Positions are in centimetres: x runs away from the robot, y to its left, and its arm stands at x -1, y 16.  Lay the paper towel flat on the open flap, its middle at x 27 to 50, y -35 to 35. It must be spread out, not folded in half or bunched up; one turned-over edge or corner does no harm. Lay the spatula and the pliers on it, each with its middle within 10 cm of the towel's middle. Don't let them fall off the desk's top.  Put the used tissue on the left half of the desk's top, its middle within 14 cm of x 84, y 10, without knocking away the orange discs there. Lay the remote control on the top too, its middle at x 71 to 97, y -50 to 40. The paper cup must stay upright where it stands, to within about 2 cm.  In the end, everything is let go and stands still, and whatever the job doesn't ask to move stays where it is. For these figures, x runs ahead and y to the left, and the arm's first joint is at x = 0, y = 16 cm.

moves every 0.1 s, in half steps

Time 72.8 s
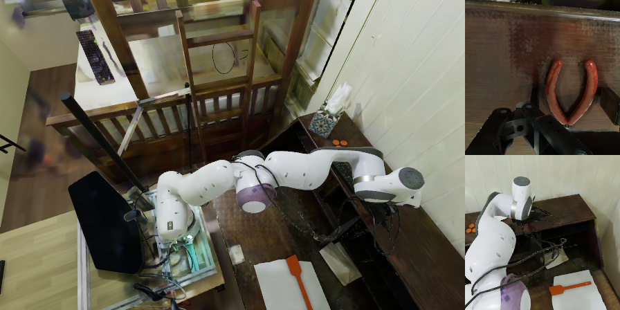C558 R652731336525596511460500592066e515663333

R498498498500496500460
R498498500500498500460
R496502502500498502460
R494504503500498502460
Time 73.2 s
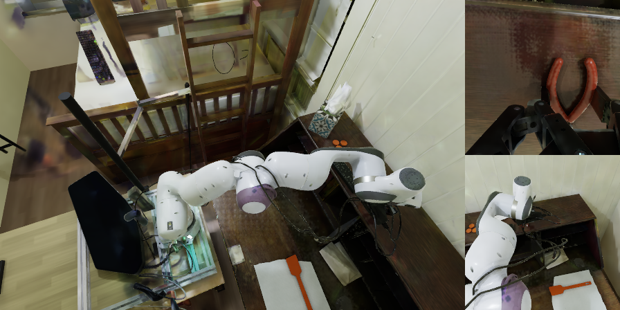C558 R653730335526596511460500591049e515663332

R494504503500498502460
R494504503500498502460
R494504503
R494504503
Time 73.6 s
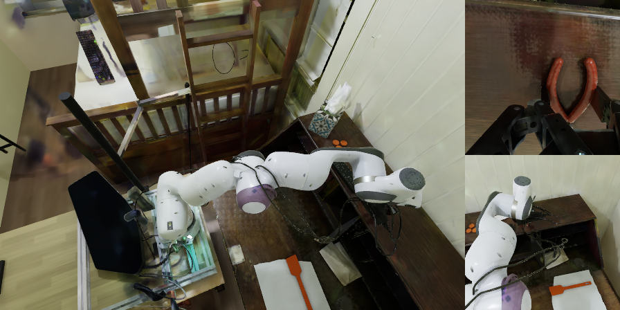C558 R653730336526596511459500591049e515663332

R494504503
R494504503
R494504503
R494504503
R488476499
R480448498
R458422484500506502490
R439398470500510502490
R410404447500522502490
